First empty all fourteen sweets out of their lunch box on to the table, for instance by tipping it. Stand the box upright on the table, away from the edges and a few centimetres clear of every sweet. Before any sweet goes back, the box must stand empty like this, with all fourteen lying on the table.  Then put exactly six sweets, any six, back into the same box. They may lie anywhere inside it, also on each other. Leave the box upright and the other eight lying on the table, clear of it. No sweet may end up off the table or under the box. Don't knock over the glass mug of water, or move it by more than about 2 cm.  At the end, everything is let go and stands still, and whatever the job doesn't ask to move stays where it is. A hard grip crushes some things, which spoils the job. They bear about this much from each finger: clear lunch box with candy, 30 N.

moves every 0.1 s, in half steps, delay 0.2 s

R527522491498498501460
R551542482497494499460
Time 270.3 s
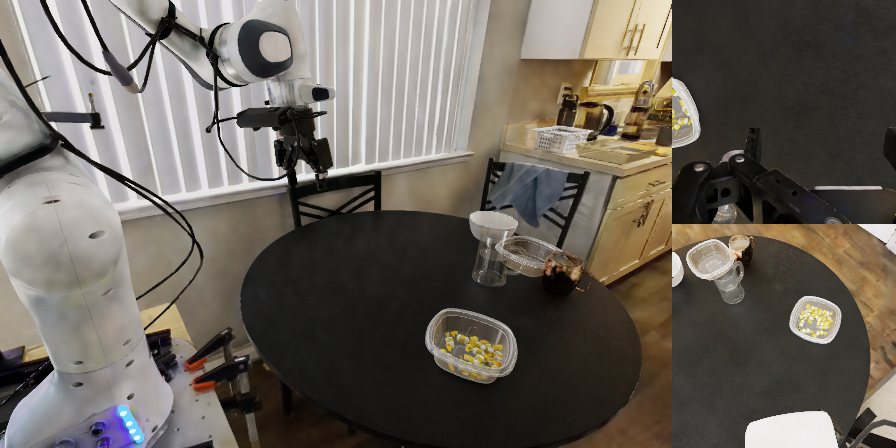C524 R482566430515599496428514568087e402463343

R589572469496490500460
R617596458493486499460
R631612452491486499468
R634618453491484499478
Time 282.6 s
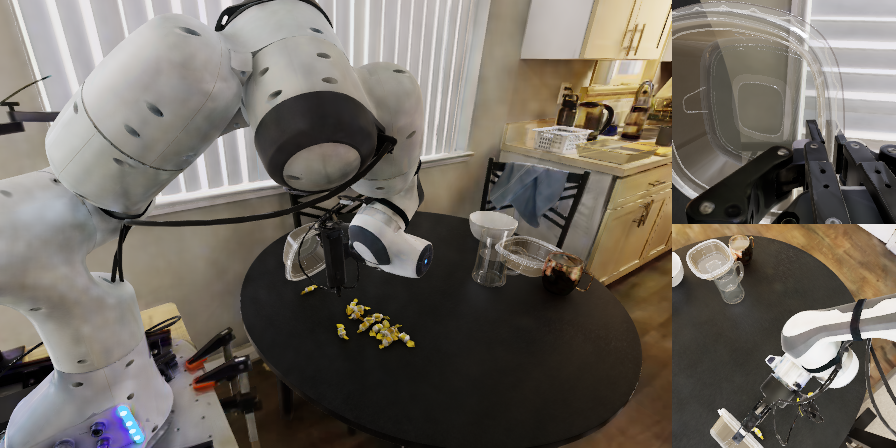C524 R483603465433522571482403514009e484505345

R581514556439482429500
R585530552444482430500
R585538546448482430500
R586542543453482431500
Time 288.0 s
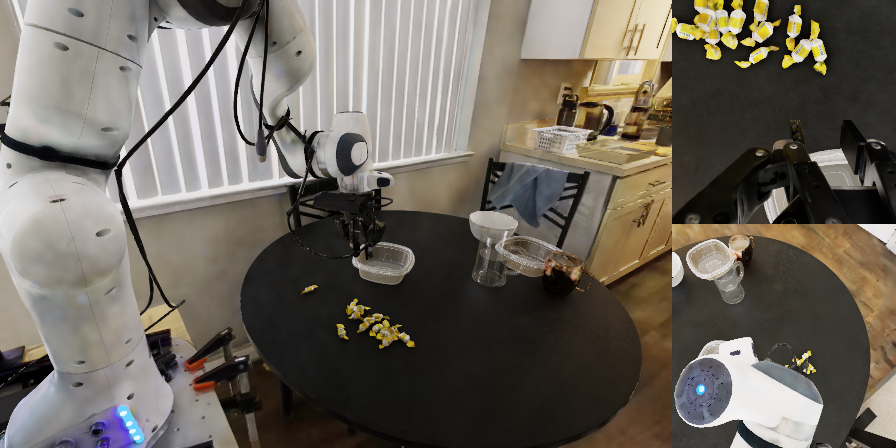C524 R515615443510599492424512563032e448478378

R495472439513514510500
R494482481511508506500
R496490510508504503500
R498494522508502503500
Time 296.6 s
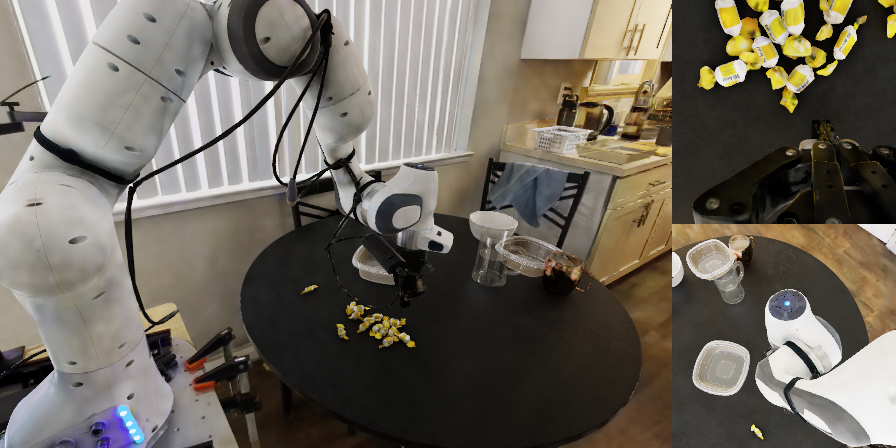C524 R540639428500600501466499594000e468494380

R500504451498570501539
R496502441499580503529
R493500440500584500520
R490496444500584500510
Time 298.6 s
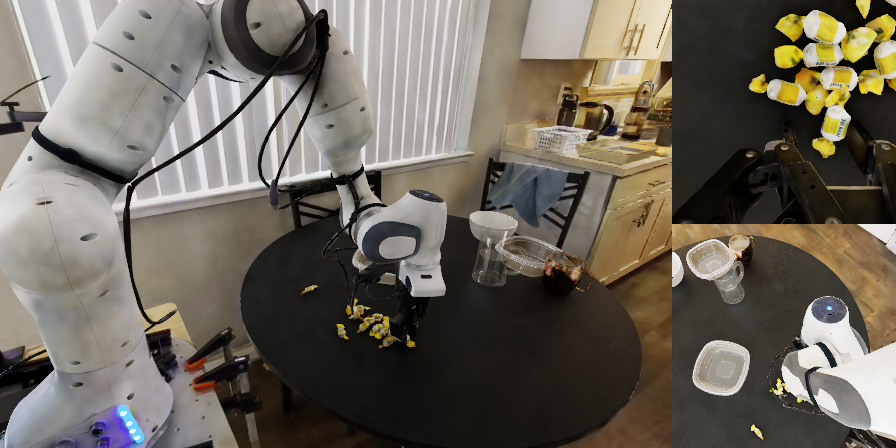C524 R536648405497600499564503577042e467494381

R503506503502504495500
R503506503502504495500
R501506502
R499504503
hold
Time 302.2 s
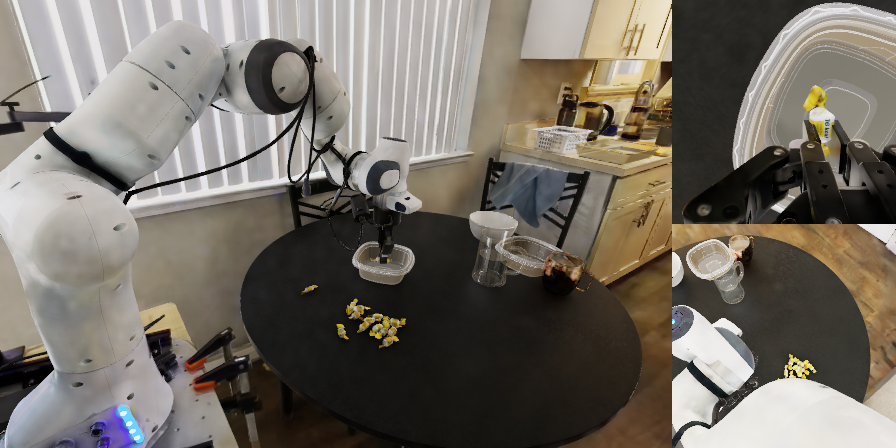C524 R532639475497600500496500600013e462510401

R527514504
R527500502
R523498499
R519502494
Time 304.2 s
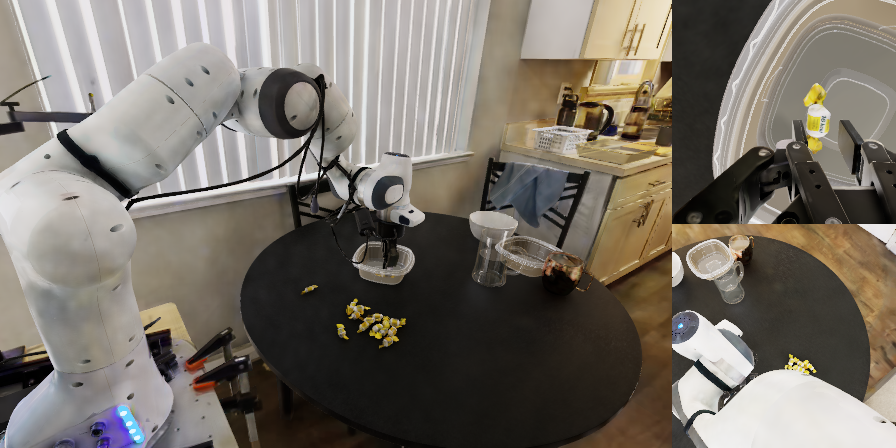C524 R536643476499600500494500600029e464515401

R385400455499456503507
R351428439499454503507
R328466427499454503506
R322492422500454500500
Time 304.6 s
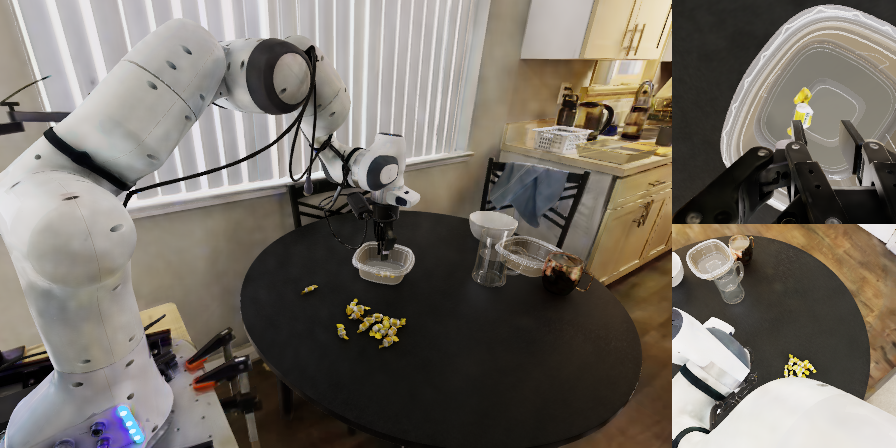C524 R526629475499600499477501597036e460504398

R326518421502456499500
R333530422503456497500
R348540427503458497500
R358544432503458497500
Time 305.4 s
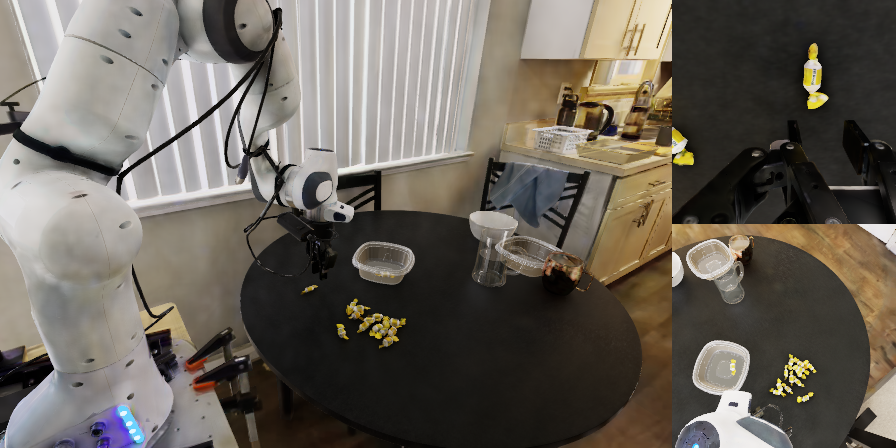C524 R482641460498600497443501582036e448489394

R490522480505492496500
R499526486505494496500
R500526489506494498500
R500528489506496498500
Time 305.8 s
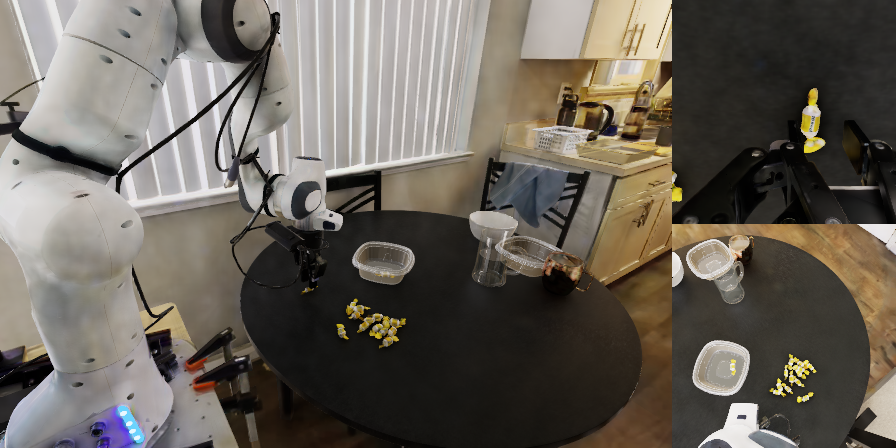C524 R478644457498600497440501580036e448489395

R503522490503496497500
R503516492503496497500
R506508493505496496500
R506504498505496496500
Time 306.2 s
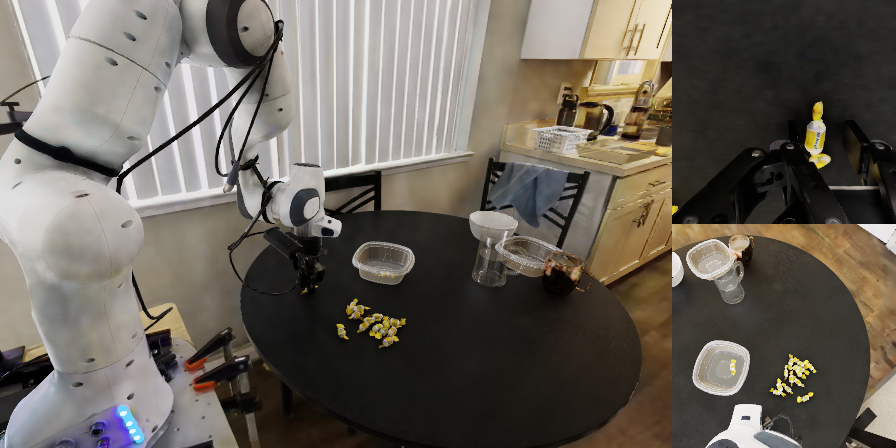C524 R477648456497600497440501580036e448490396

R506502498505496496500
R506500498503496497500
R506500498503496497500
R505500496503496497500
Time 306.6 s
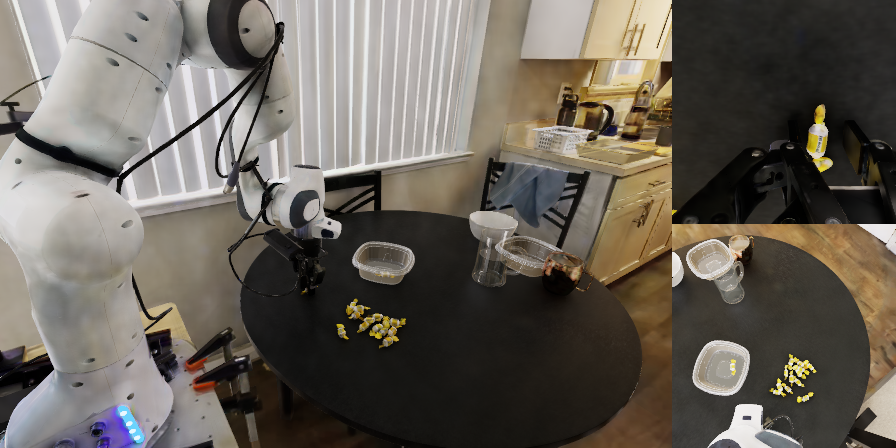C524 R477648456498600498440501580036e448491396

hold
hold
hold
hold
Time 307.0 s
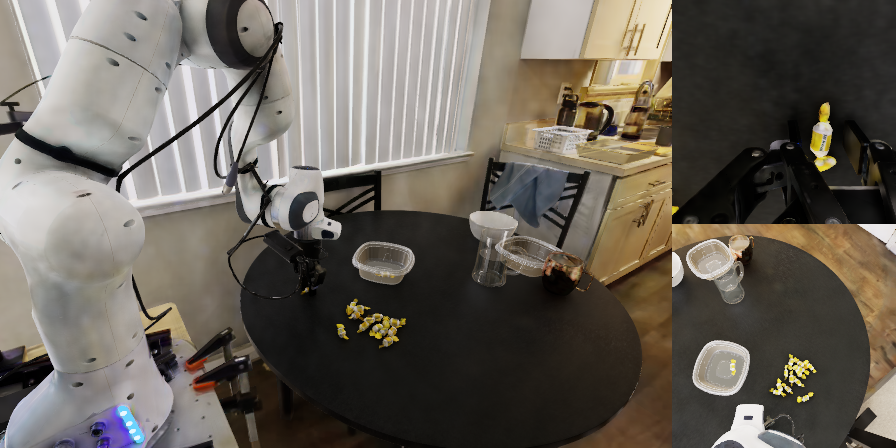C524 R478648455499600499439501579036e448491396

hold
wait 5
R500496500500500500464
R498496501500500500464
R498498501500500500467
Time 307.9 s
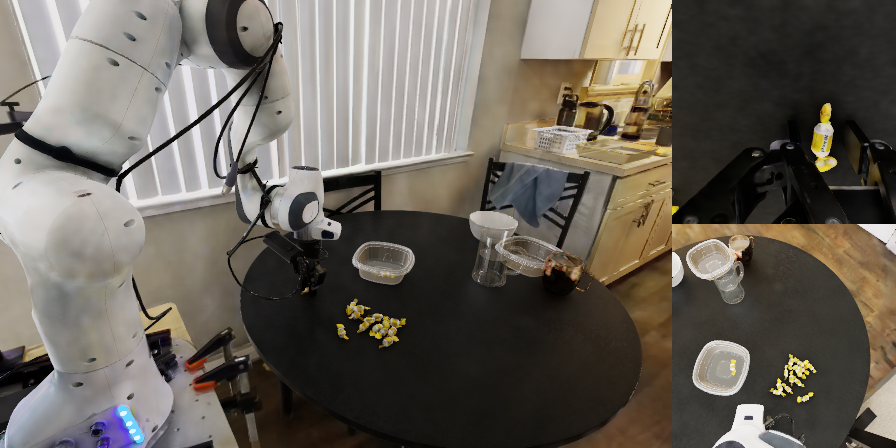C524 R478648456500600499438500579033e448491396

R497498499500500500477
R503464501500490500486
R508430503500482500486
R550406527498470501486
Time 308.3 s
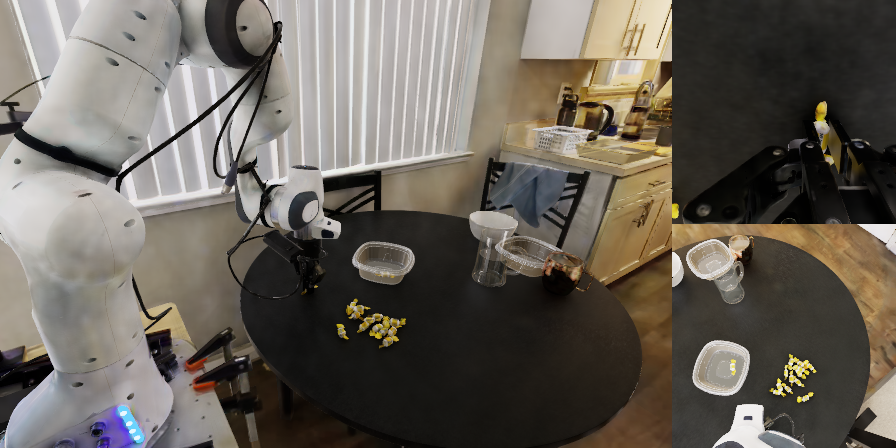C524 R478648456500600499438500578014e447490396

R586396548497462503490
R624406569497458503490
R647422583499456503490
R656454595499454503490
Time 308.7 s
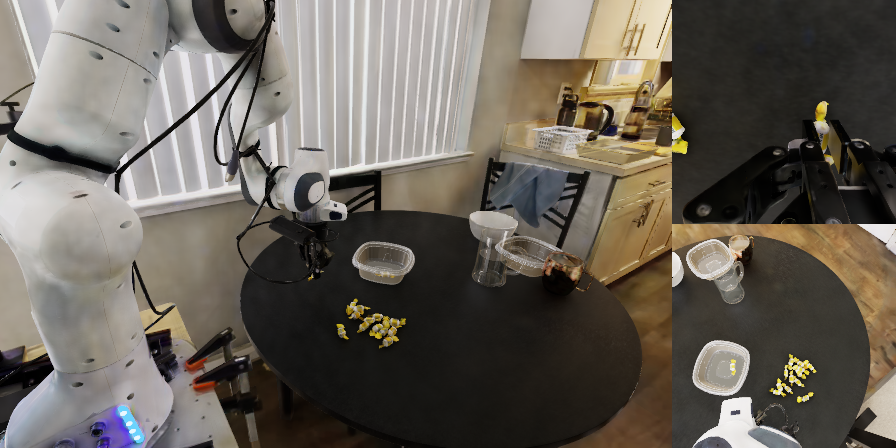C524 R485635460501600499427501568014e447486391

R659482602500454504490
R660520608498452505490
R662548609497452503490
R639590593497466503490
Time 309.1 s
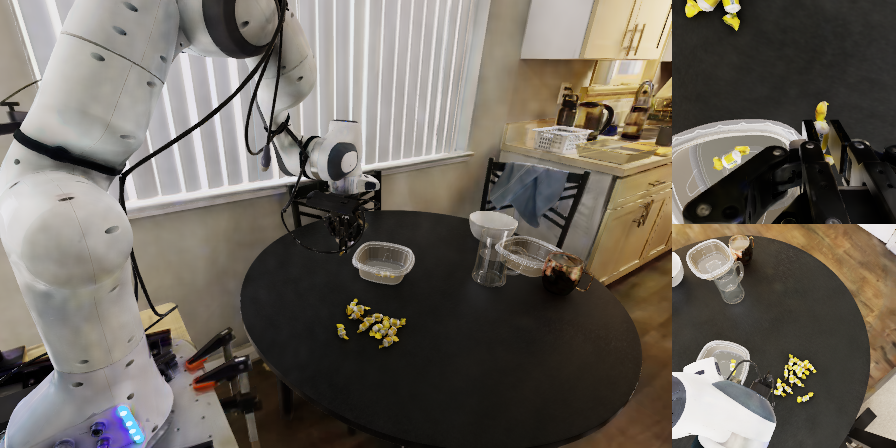C524 R506622471501600500413501549014e453489390

R615622577499478503490
R580636554499490503490
R557634535
R541596522
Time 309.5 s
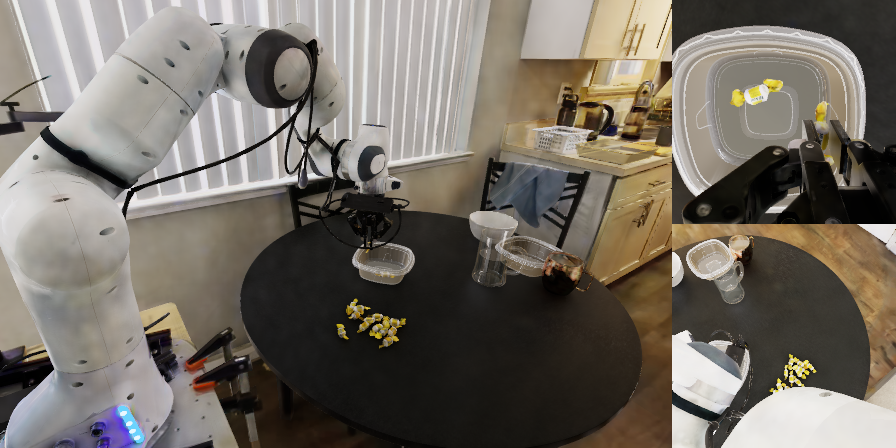C524 R523630482501600500406501533014e462505397

R532558515
R527530513
R522516511
R517514506
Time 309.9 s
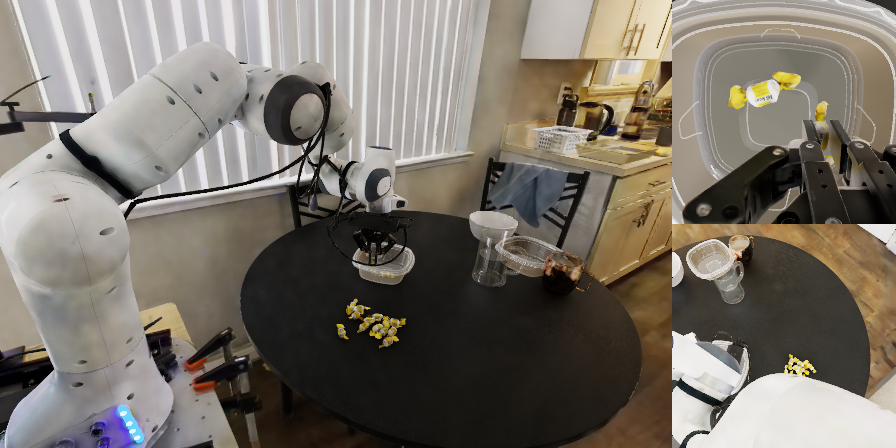C524 R526642485499600499405500532014e467517401

R515516500
R513518499
R511516500
R506510500
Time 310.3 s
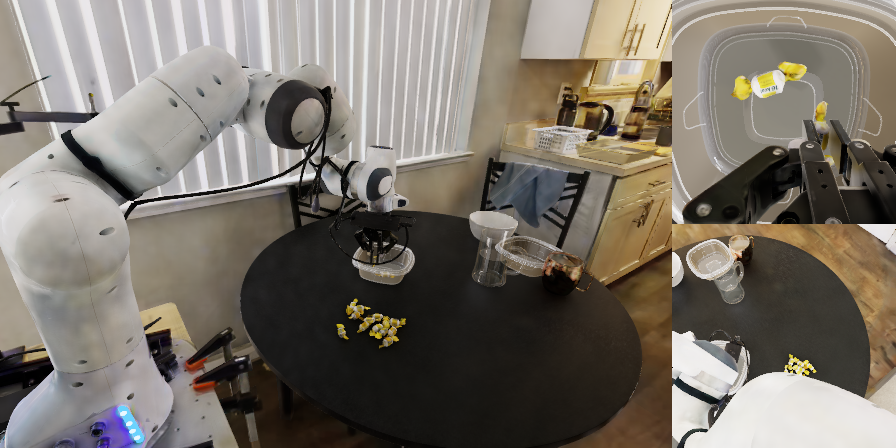C524 R528642486500600499405500531014e467519401

R504502500
hold
R497494499
R497494499
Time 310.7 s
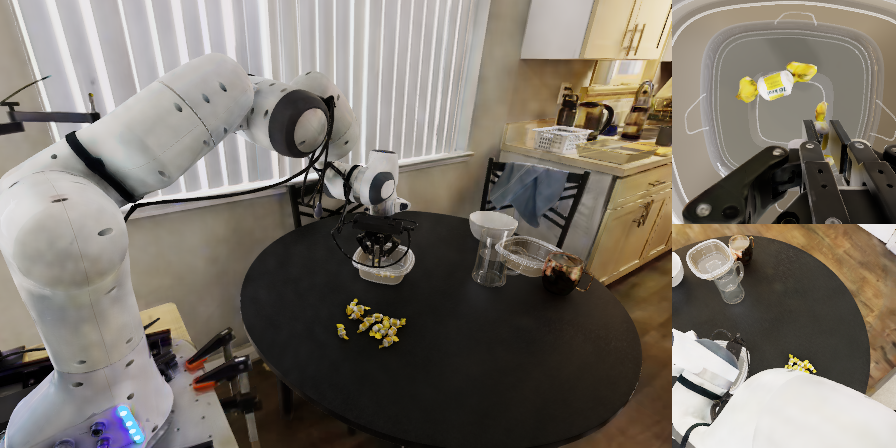C524 R529645486500600499405500531014e468522401

R497496497
R497498497
R497498497
R497498497
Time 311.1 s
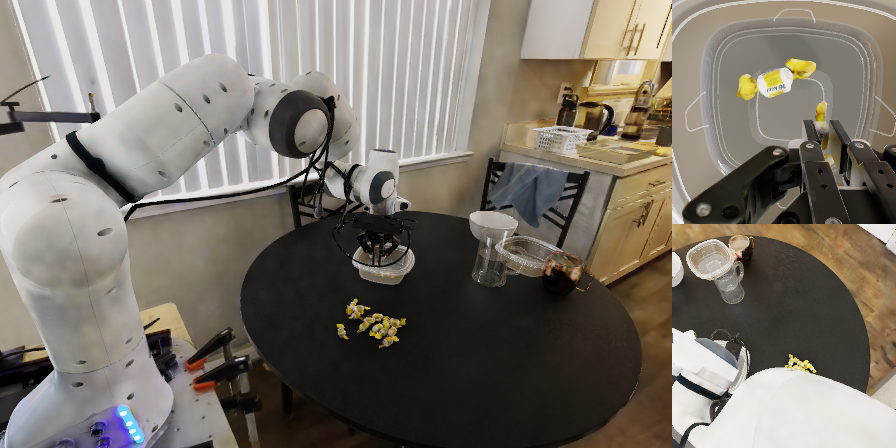C524 R529644486500600499405500532014e468522401

R497498497
R497498497
R497496497498500501515
R497496497498500501515
R497464493500494500515
R496432489500490500507
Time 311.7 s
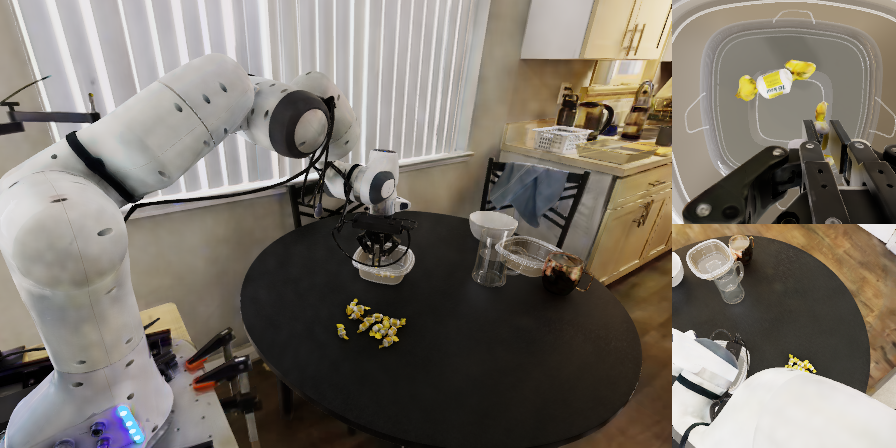C524 R529644486499600499405500532022e468521401

R483400457500480500500
R470382424500472500500
R452408375499468503513
R439438341499468503513
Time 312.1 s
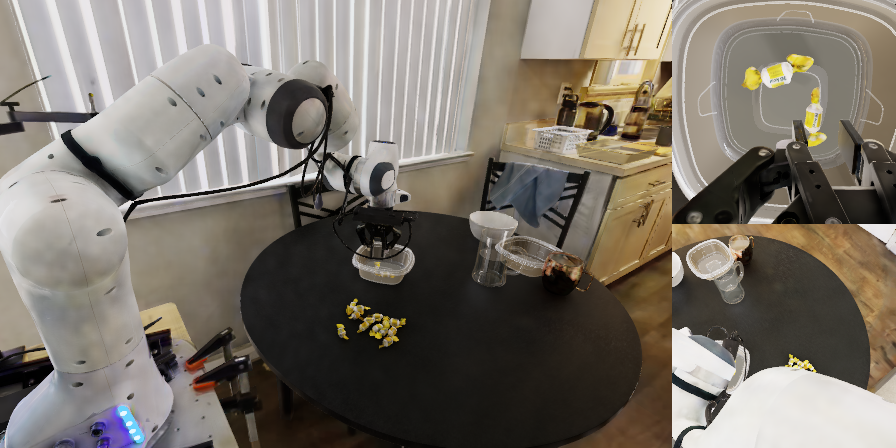C524 R529634485501600499404501527029e467513398

R429472322501468502511
R424492315502468499500
R421504318504468499500
R421510325504468499500
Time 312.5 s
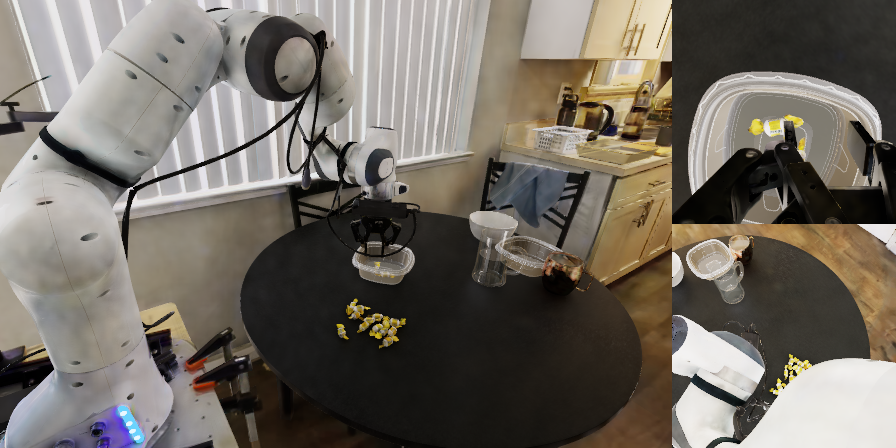C524 R523628467499600497401500515042e465498388

R424520332506470498500
R432528340506470498500
R438534350507470497500
R443536359507470497500
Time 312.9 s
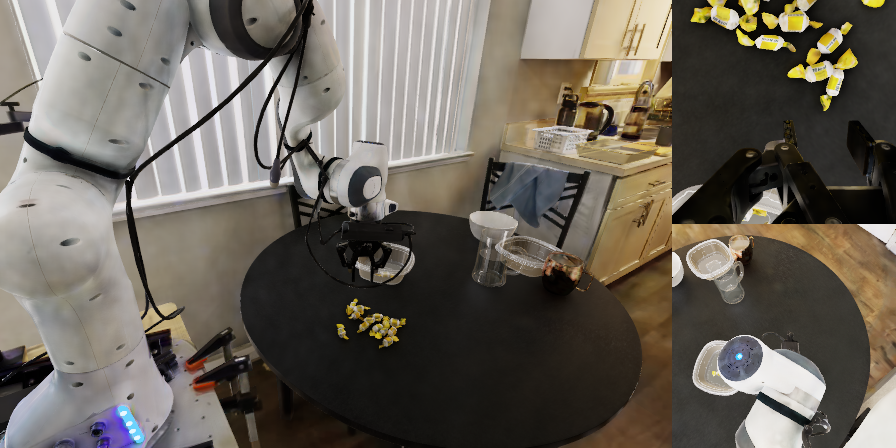C524 R512633438499600496400499501042e461486376

R456528384507474497500
R470520409507478495500
R485518446507486495500
R496520474506490493500
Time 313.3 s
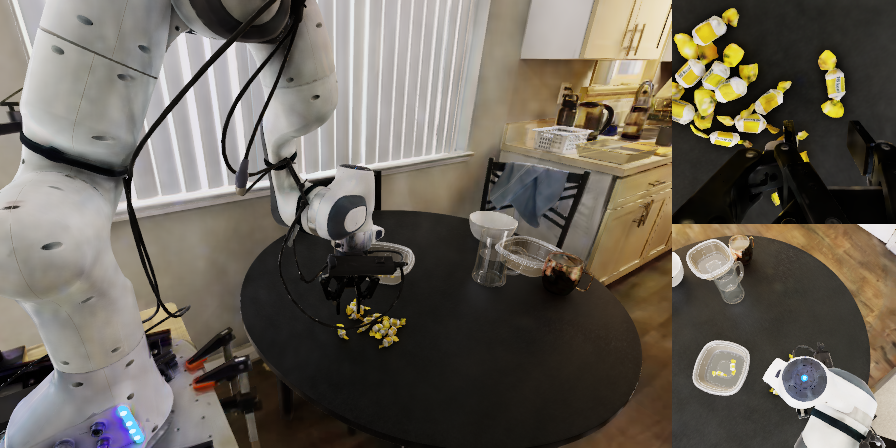C524 R503640419498600497401497490042e460482370

R503522492504492494500
R507528501504494494500
R507530508505496496500
R506530509505498496500
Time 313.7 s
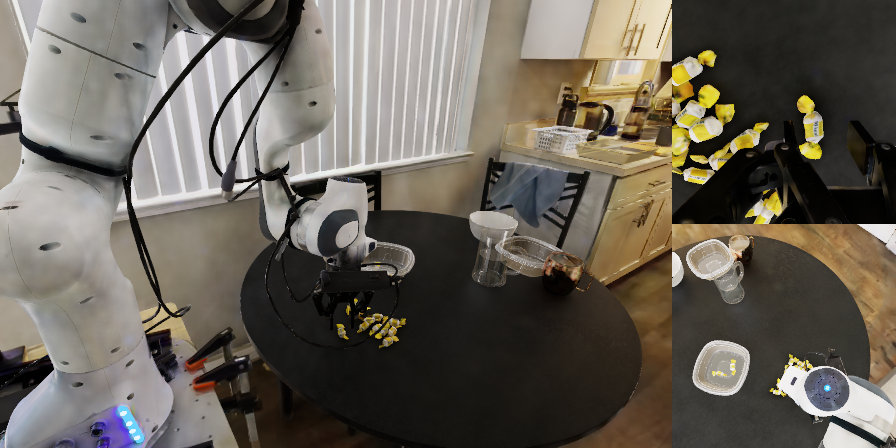C524 R500643412498600496401498486042e461482370

R508524510505500496500
R510518509505500496500
R513512512507500495500
R515508511507500495500
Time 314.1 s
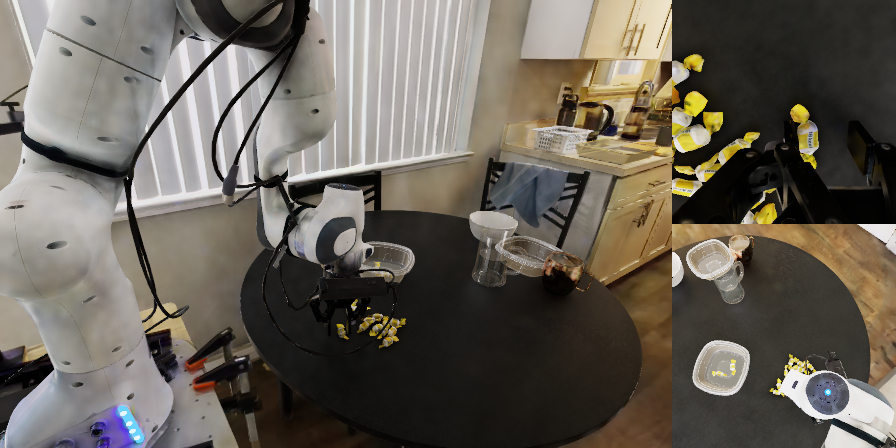C524 R498647411498600496401498485042e462484371

R515506511505500496500
R515504511505500496500
R516504513505500496500
R516504513505500496500
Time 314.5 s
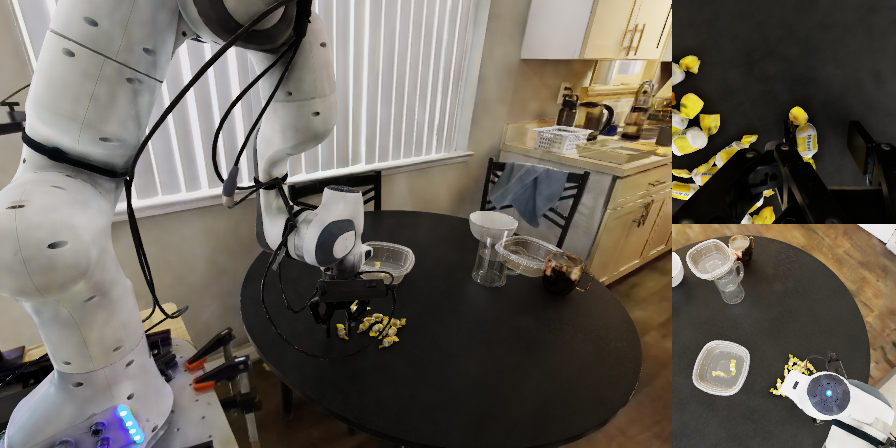C524 R498647411498600497401498485042e462484371

R513504510
R510504509
R509504505
R507502506
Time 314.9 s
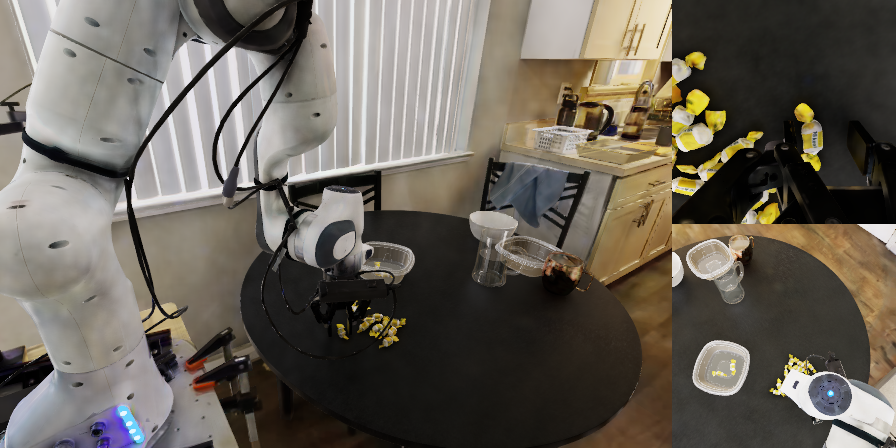C524 R499647412500600499401500485042e462485372

R506502504
R505500502
hold
hold
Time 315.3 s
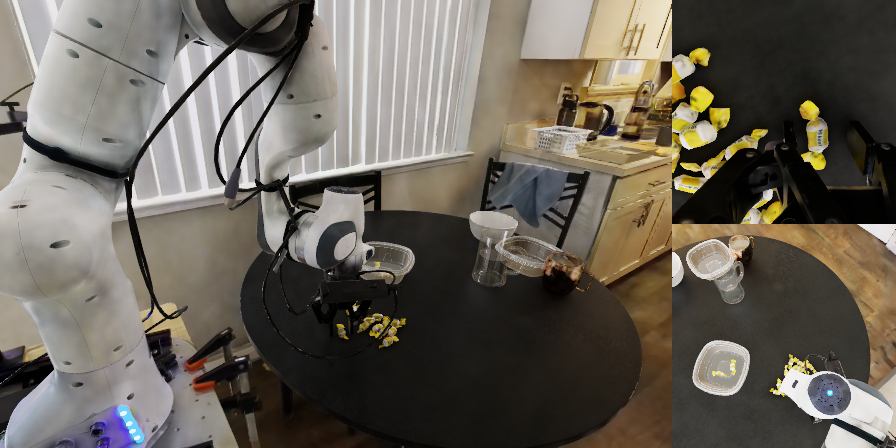C524 R500648413500600499401500485042e463485372

hold
hold
hold
R499500498500500500460
R499500498500500500460
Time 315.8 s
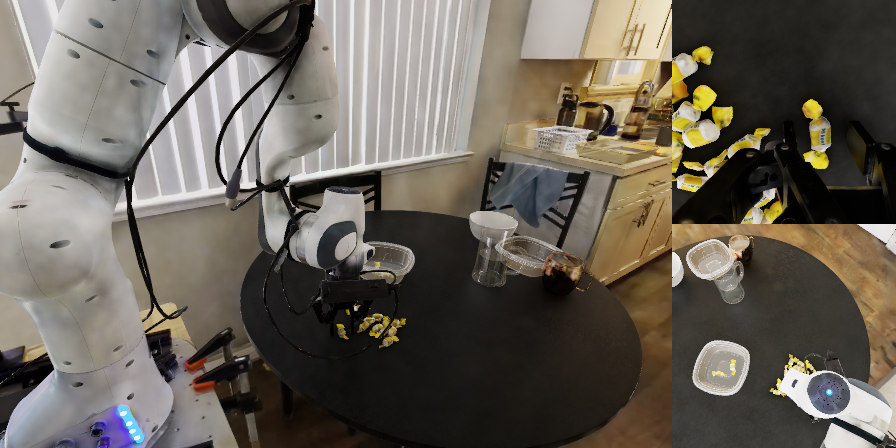C524 R500648413500600499401500485042e463485372

R499500498500500500461
R497500499500500500471
R499466503500502500481
R502432506500502500487
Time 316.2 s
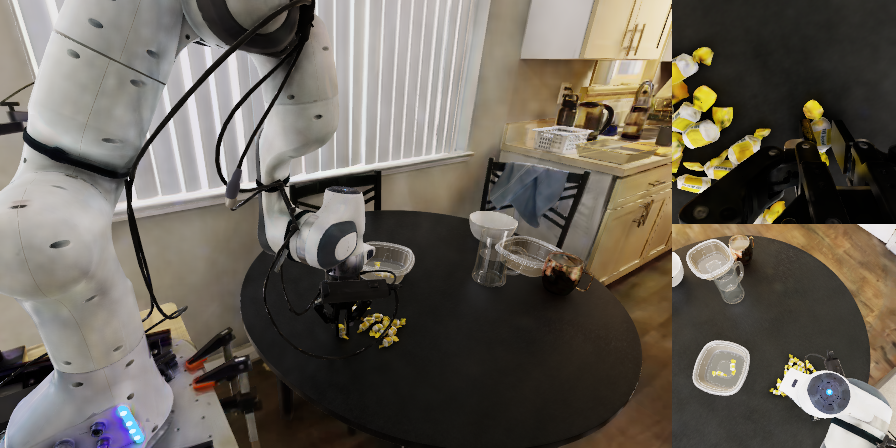C524 R500648413500600499401500485013e462485372

R524414549500502500487
R545402585498504501487
R561406620
R565418642499504503490
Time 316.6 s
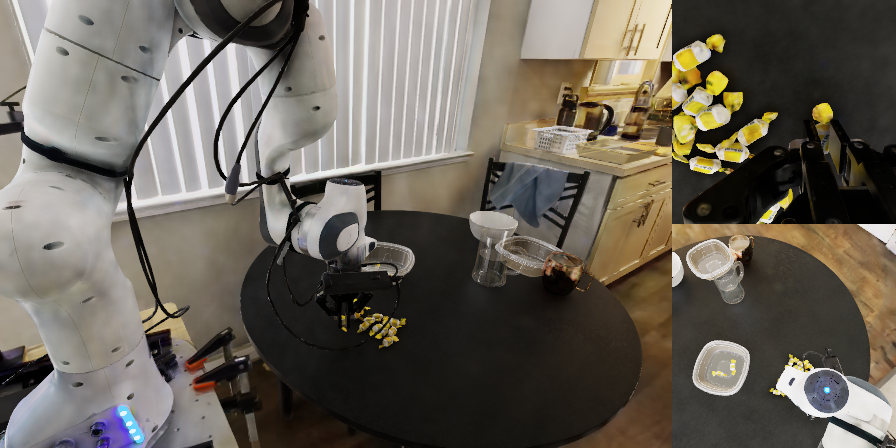C524 R504640418501600499401501485013e461483371

R567434652500506504490
R570450657500506506490
R570474664502508506490
R572494669503508507490
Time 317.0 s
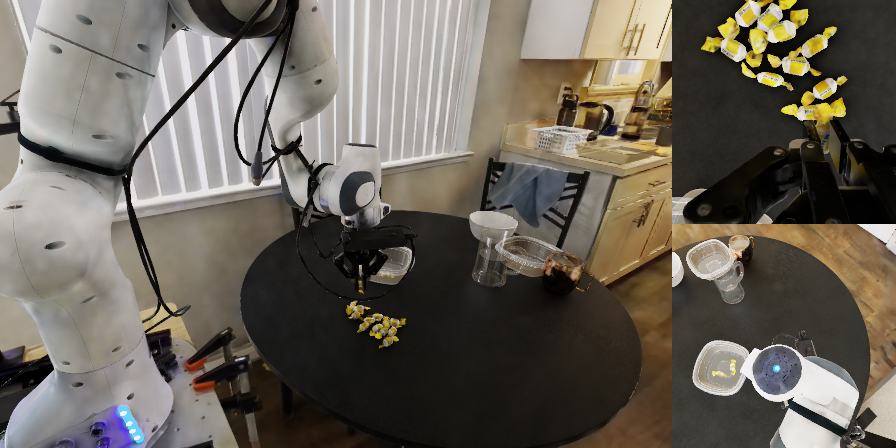C524 R515627438504600498401503486013e459483374

R573510671502508510490
R576518674502508510490
R577532672502508510490
R576542668503508507490
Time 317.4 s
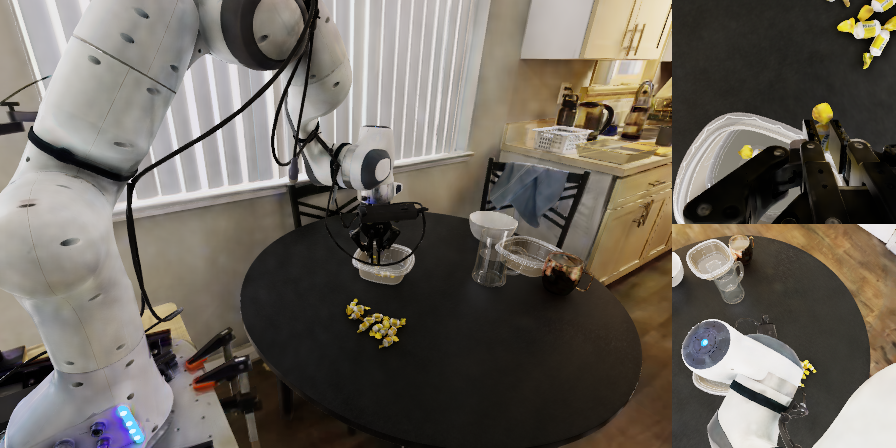C524 R526624461504600498401503487013e464494383

R561574637503506507490
R548600608503506507490
R531612572503506507490
R521608548503504507490
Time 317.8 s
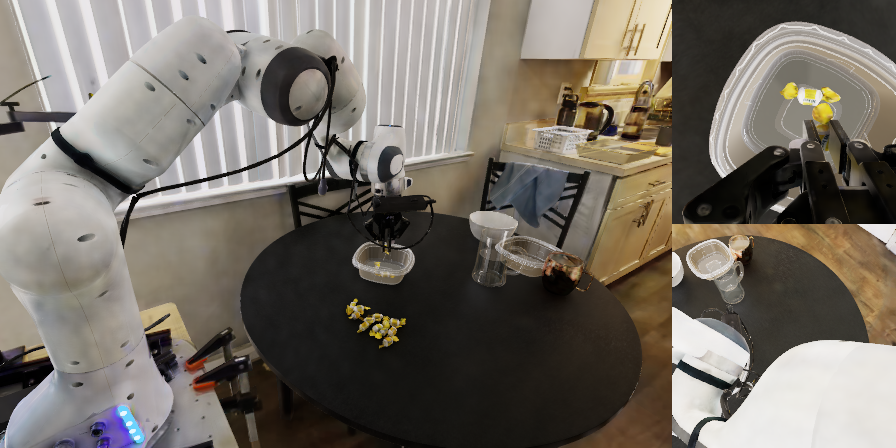C524 R535630480503600498401503489013e470511393

R512572530502504506490
R508536520502502506490
R505508517
R501494514
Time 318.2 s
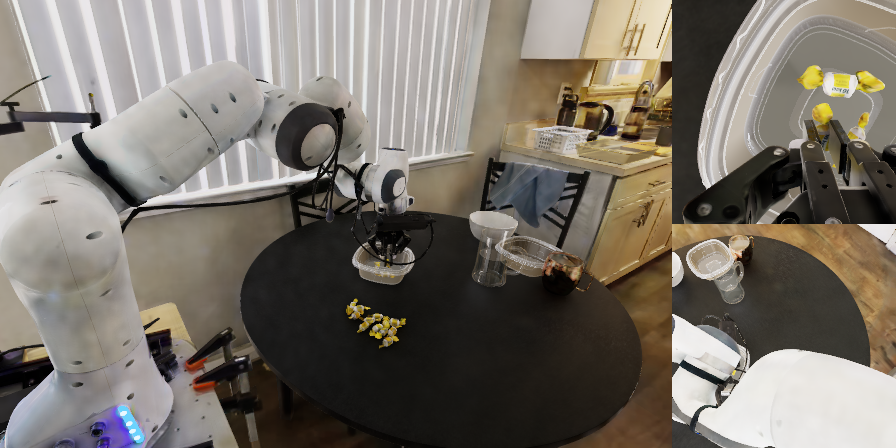C524 R537644484502600498400502490013e472525398

R497492510
R494496507
R491502506
R493504503
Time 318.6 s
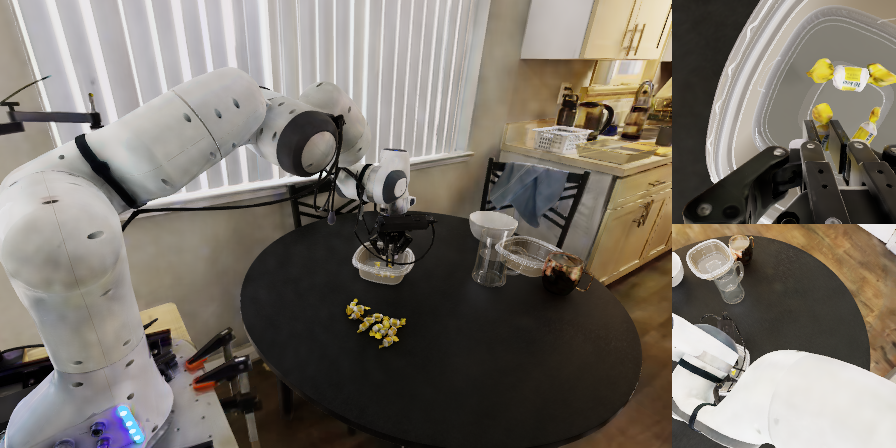C524 R539643486502600498400502491013e472528399

R496506501
hold
hold
hold
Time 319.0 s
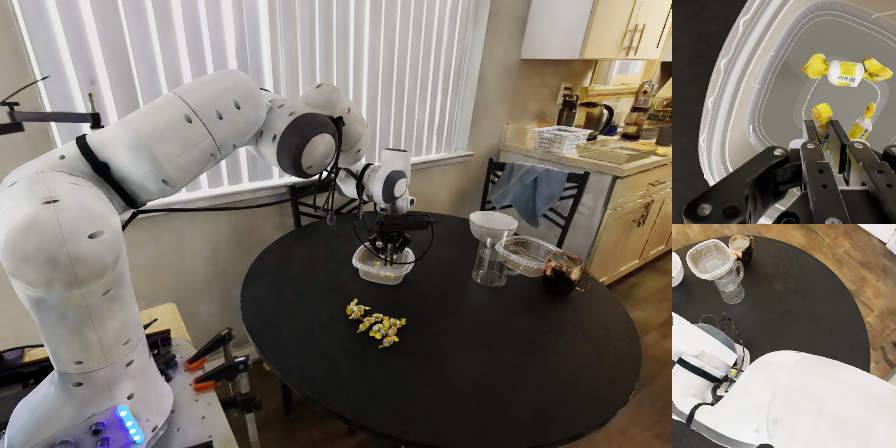C524 R538644486500600499400500491013e472528400

hold
hold
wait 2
R499498498500500500516
R499496498500500500516
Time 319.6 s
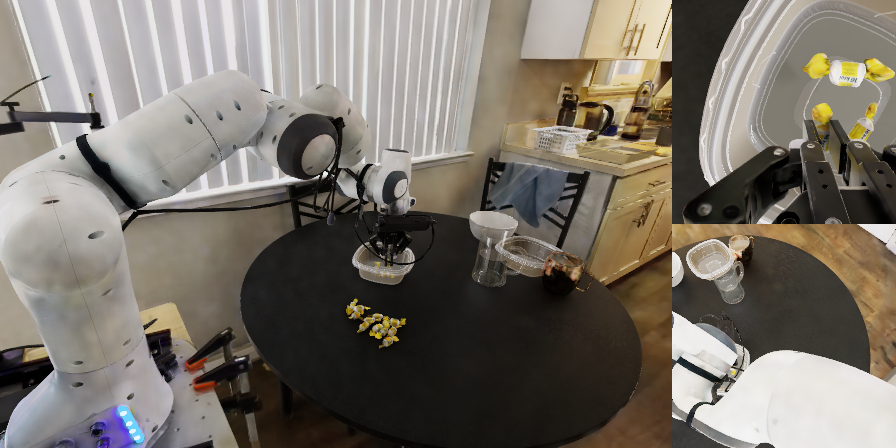C524 R538644486500600499400500491013e472529400

R495464493500502500516
R493430488500502500507
R474398457
R450378423498504501500
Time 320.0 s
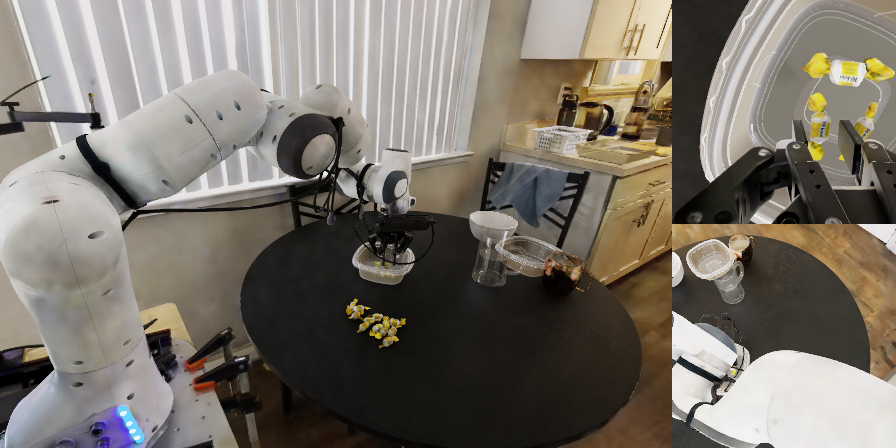C524 R538643487500600499400500491029e472527399

R420402377496506501513
R397432345498506501513
R380474324499508503511
R356510308497506503500
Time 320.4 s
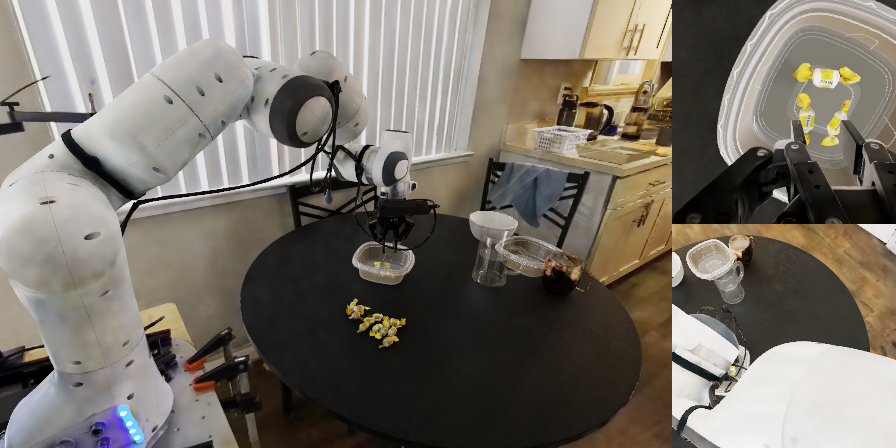C524 R536627479502600500400502492041e470511393

R345556308496506506500
R347580322498506505500
R376574362
R410556400
